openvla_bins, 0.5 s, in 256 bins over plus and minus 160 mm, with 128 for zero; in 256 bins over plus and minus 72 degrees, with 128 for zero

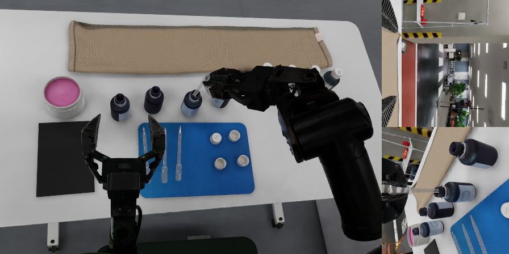R 39 -107 798, -74 -19 64, -54 74 -41, 11. L -133 -38 694, -6 -91 41, 98 1 19, 94. Camera 855, 18 -37 -91

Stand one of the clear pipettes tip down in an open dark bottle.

124 133 141 128 128 128 0 128 128 128 128 128 128 255
